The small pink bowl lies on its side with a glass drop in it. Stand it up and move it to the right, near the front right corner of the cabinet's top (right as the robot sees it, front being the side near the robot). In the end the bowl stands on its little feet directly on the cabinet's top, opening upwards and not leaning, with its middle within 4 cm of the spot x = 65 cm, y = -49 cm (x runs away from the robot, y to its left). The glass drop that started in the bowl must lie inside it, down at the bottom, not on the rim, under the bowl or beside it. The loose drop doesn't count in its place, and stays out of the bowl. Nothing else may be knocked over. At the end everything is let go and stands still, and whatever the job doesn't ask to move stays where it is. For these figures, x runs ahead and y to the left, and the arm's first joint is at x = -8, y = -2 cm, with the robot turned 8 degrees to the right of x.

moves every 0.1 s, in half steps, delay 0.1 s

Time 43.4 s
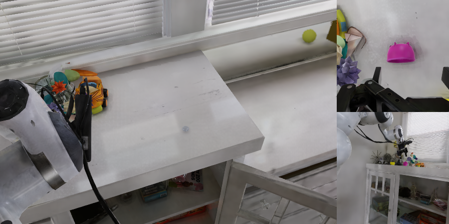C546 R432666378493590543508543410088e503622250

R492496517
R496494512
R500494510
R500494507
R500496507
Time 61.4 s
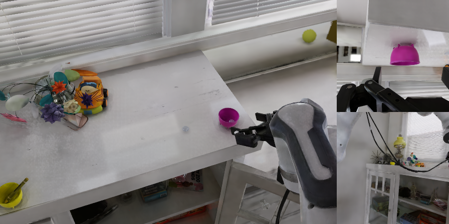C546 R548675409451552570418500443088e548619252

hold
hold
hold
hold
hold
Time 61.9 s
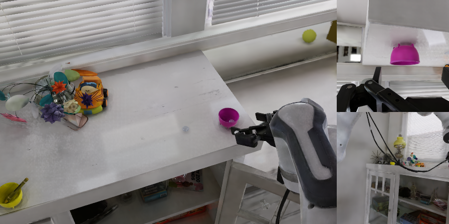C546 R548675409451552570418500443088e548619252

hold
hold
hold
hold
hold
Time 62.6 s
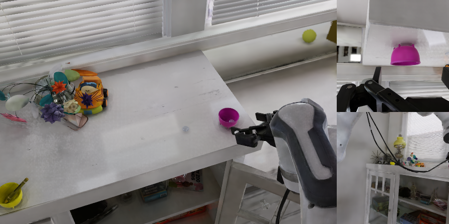C546 R548675409451552570418500443088e548620253

done
